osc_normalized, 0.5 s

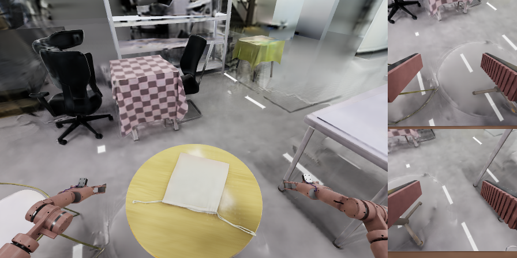R 586 -460 27, 76 -1 -65, 0 -100 2, 81. L 571 453 11, 74 2 -68, 2 -100 -1, 81. Base. Camera 56 0 740, 79 0 -61, 0 -100 0

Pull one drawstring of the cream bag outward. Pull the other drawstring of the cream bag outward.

[-0.056, 0.075, 0.036, 0.005, 0.074, 0.068, -1.00, -0.031, -0.047, 0.039, -0.017, 0.068, -0.087, -1.00, 0.000, 0.000, 0.000]
